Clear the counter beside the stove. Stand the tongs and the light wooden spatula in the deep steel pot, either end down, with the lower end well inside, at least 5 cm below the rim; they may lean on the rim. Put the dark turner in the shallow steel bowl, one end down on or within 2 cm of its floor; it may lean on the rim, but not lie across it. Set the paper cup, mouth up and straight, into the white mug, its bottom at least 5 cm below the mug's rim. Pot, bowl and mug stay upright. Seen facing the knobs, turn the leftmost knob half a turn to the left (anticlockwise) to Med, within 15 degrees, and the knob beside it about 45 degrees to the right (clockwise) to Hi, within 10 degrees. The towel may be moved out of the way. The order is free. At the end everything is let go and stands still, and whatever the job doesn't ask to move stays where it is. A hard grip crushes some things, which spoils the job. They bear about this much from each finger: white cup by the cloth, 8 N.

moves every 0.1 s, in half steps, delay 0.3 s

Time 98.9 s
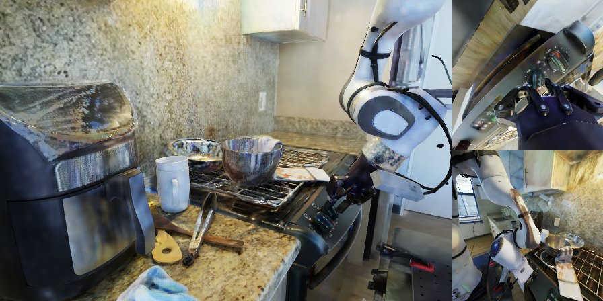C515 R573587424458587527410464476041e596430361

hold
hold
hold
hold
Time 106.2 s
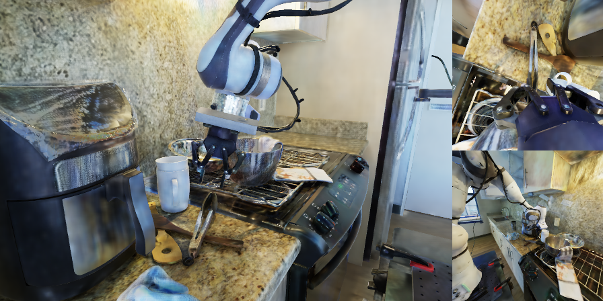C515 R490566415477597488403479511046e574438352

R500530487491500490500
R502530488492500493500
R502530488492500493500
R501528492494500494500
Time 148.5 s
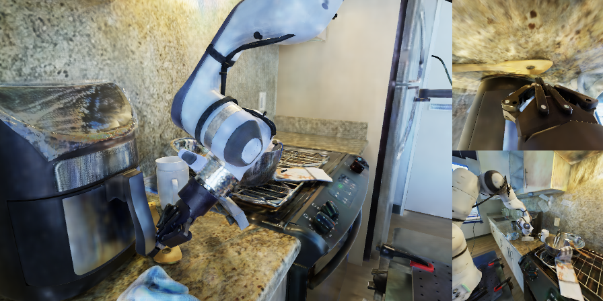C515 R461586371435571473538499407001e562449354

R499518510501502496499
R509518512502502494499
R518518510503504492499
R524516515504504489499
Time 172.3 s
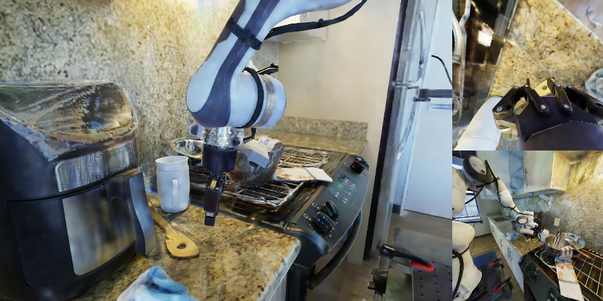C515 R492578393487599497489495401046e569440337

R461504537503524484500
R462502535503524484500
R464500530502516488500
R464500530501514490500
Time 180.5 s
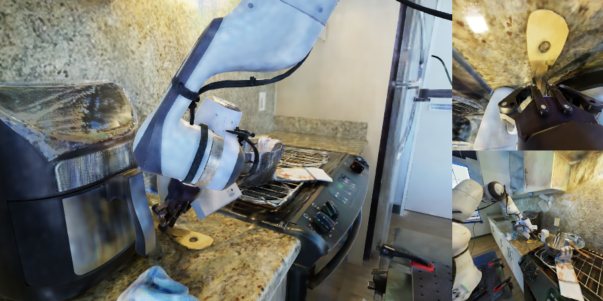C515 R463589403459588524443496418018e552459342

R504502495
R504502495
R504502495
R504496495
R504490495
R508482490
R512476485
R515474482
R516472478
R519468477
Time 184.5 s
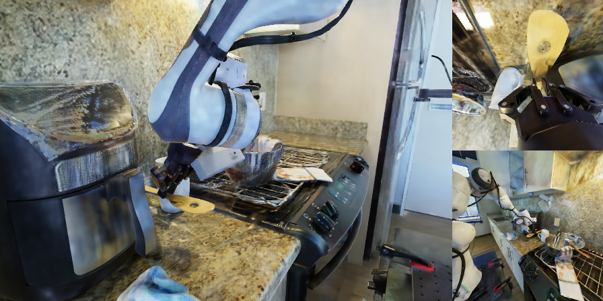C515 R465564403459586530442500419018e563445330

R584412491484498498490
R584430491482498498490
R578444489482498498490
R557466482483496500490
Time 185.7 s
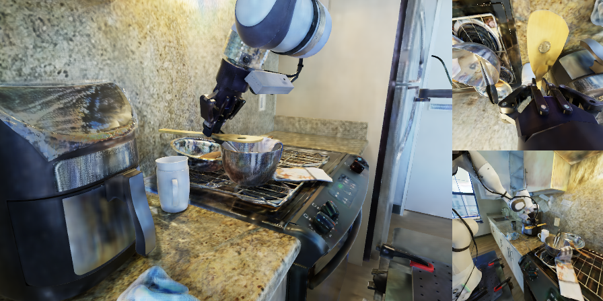C515 R492531410463590523438495421018e598425330

R580462532494502494490
R578464532492502493490
R578464532490504492490
R577464534487504489490
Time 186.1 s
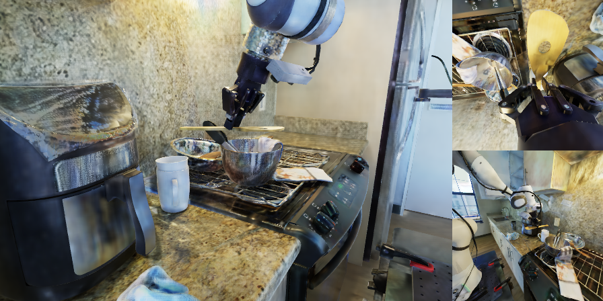C515 R505529416467592519436493423018e601425326

R576466537486506486490
R575464546484508484490
R571460552481510481490
R566460559478514477490
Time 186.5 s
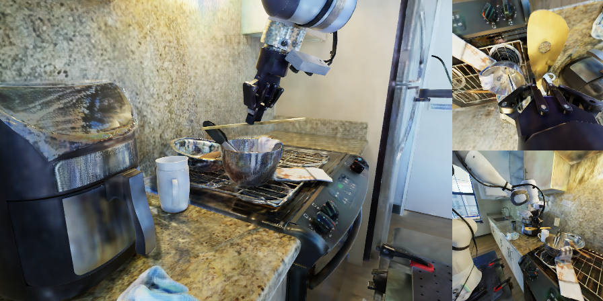C515 R518527421473595515432493427018e602425322

R560462564474516476490
R548474568471516475490
R541488572468518476490
R514514569474514484490
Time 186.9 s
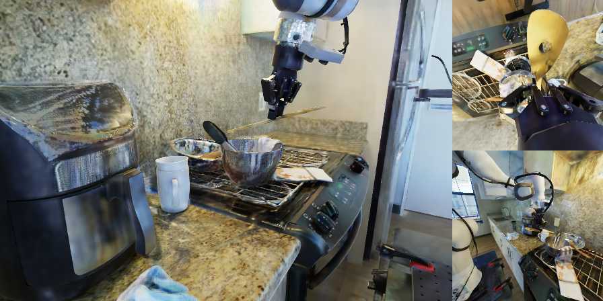C515 R533525428487599509426496433018e601425325

R492534565477510492490
R466552554482504502490
R451562544485502507490
R443568541490500511490
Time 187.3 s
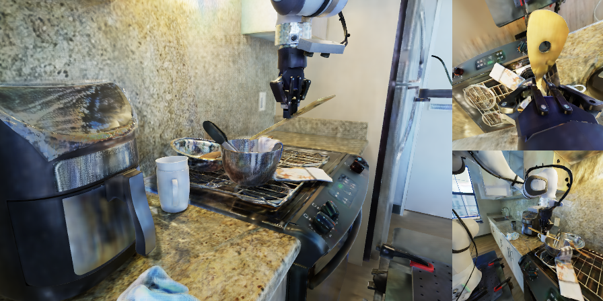C515 R543526436503600500420502440018e601424338

R440564543493500513490
R443548535495500513490
R450540533496502511490
R456530533497502509490
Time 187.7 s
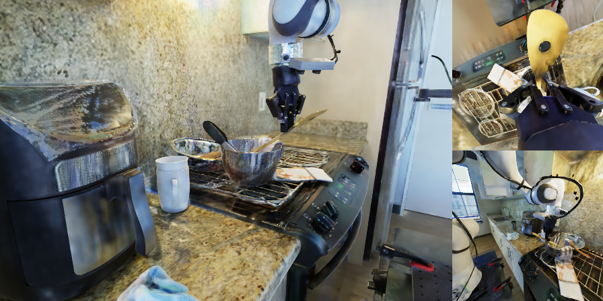C515 R543538443507600495419503441018e611427361

R463522534499502508490
R465516532500500506490
R469506529500500506490
R474504527
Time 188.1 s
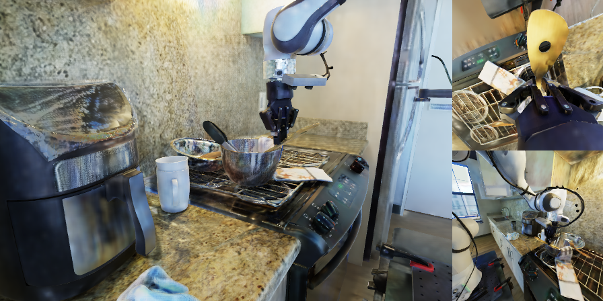C515 R539546444505600492419500441018e615431373

R477506524
R479508524
R482506521
R482506521
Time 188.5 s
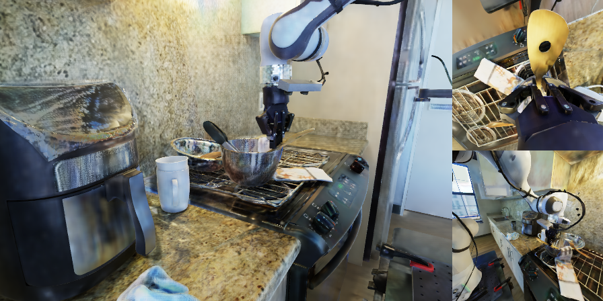C515 R537549446504600492419499441018e615434378

R482506521
R483504519
R483502519
R485500518
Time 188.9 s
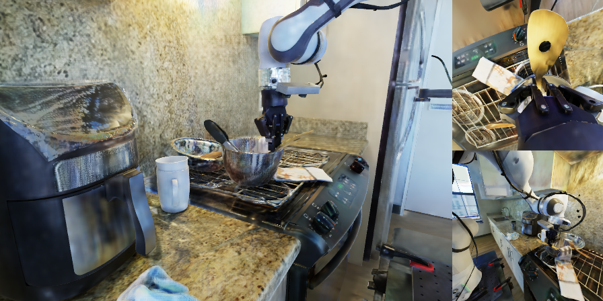C515 R536551447504600492419499441018e615436380

R485496518
R486494516
R486492516
R488492517
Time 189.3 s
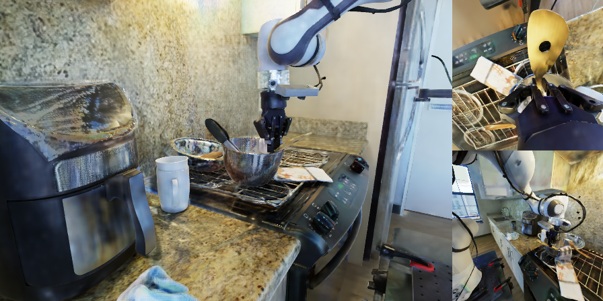C515 R535553448504600492419499441018e615437382

R488494515
R492496510
R498498506
R499498504
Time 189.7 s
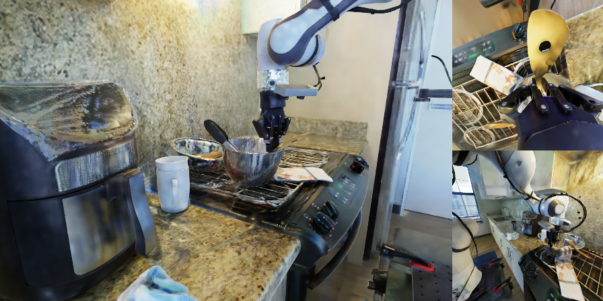C515 R535552448503600492419498441018e615437382

R499496502
hold
hold
hold
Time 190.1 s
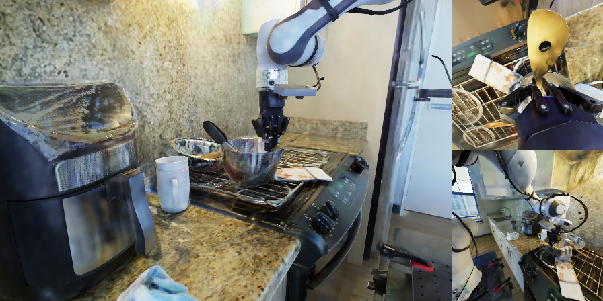C515 R534552450502600492419497442018e616438383

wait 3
R500498500502500501516
R500498500500500500516
R500498500500500500516
R501500498500500500508
R501500496
R501502496
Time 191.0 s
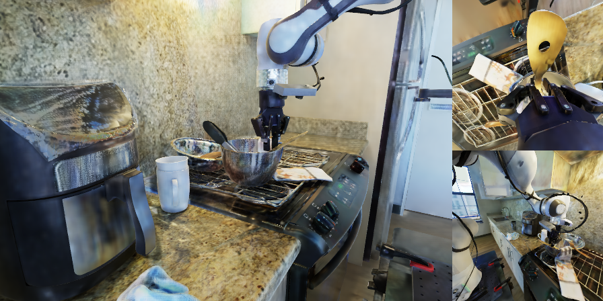C515 R533552450502600492419497442030e615438383

R503502497
R503502497
R501502496
R501502496
R503502497
R500484500
R497466503
R496444505
R498426506
R504400499
R508380490
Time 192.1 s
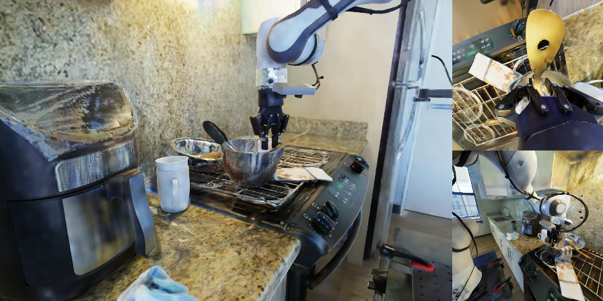C515 R533551450502600492419497441034e615438383

R512374485
R512376483
R514412484
R513448488
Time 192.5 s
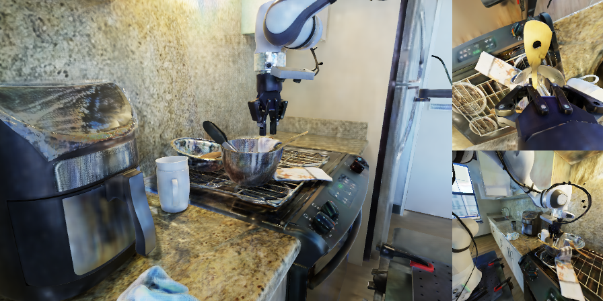C515 R531539451501600493419497442034e615435379

R510476489
R510490489
R508492490494498500500
R508492490494498500500
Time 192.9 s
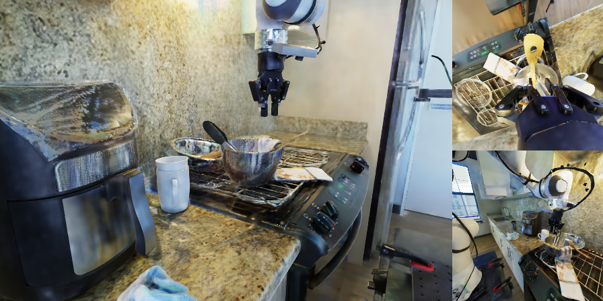C515 R532527451502600495419499442034e615431373

R505492491
R502492494
R501492498
R500494500
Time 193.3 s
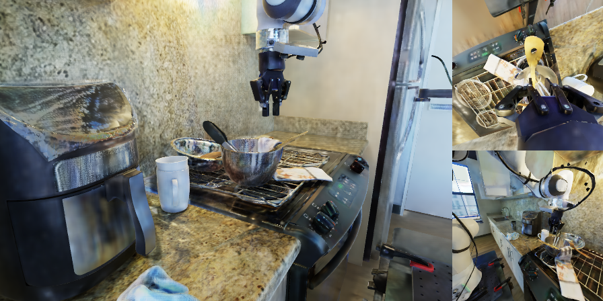C515 R533526450502600493419498441034e615431372

hold
hold
hold
hold
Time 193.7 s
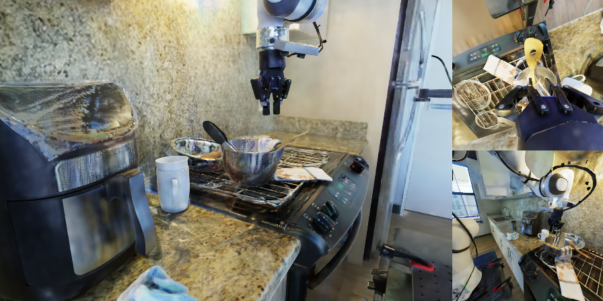C515 R533525449502600492419497441034e615431372

hold
hold
hold
hold
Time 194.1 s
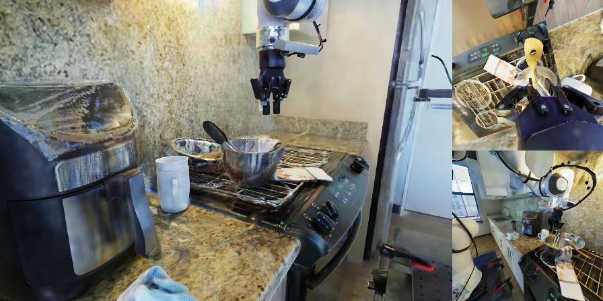C515 R533525449502600492419497441034e615431372

hold
hold
hold
hold
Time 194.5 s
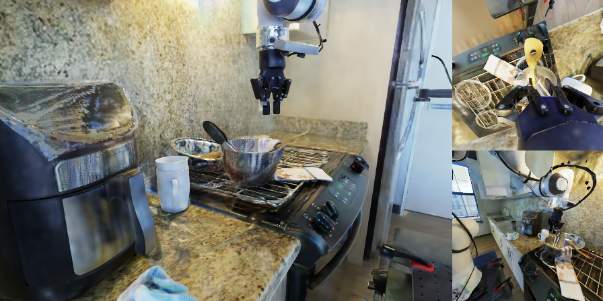C515 R533525449502600492419497441034e615431372

hold
hold
hold
hold
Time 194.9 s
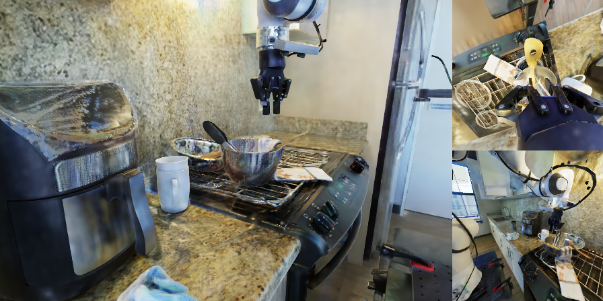C515 R533525449502600492419497441034e615431372

done
